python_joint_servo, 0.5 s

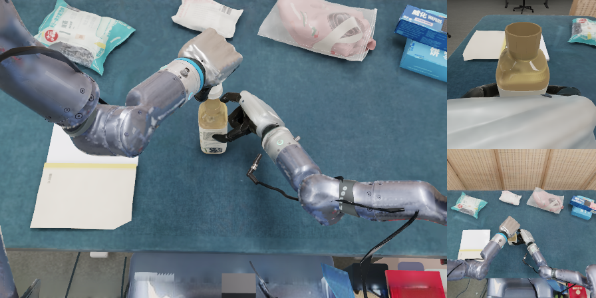R joints 54 -109 27 -82 -32 50 -13, 428 48 92, -4 91 -42, 100 4 0, 56, tips -11 88 126, -24 134 142, -30 75 97, -42 82 78, -56 78 66. L joints -108 -62 9 -117 0 52 52, 431 56 224, -1 0 -100, 80 -61 0, 37, tips 4 91 121, 21 124 141, 26 80 93, 40 85 77, 55 82 65. Camera 22 16 845, 42 2 -91, 4 -100 0
right.servo_j([0.935, -1.904, 0.471, -1.433, -0.555, 0.880, -0.232])
right.gripper.move(0.056)
right.move_thumb(-0.011, 0.088, 0.126)
right.move_index(-0.024, 0.134, 0.142)
right.move_middle(-0.030, 0.075, 0.097)
right.move_ring(-0.042, 0.082, 0.078)
right.move_little(-0.056, 0.078, 0.066)
left.servo_j([-1.886, -1.090, 0.162, -2.036, -0.006, 0.916, 0.915])
left.gripper.move(0.037)
left.move_thumb(0.004, 0.091, 0.121)
left.move_index(0.021, 0.124, 0.141)
left.move_middle(0.026, 0.080, 0.093)
left.move_ring(0.040, 0.085, 0.077)
left.move_little(0.055, 0.082, 0.065)

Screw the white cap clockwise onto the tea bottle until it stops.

right.servo_j([0.939, -1.899, 0.472, -1.436, -0.545, 0.878, -0.237])
right.gripper.move(0.011)
left.servo_j([-2.136, -1.299, 0.093, -1.926, -0.667, 1.133, 0.948])
left.gripper.move(0.000)
